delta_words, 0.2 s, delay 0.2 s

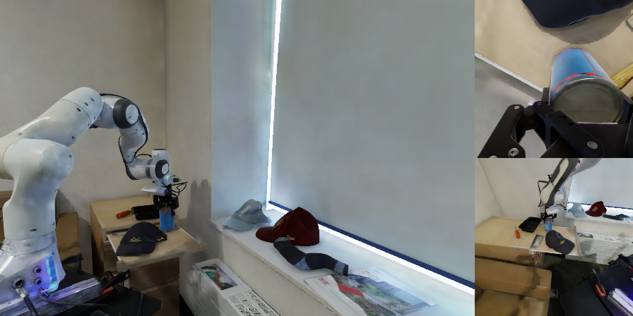R -357 468 1430, 6 99 13, -91 0 42, 75. Camera 516, 0 11 99, 100 -2 0

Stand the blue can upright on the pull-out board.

R right 1 cw 1 open 10
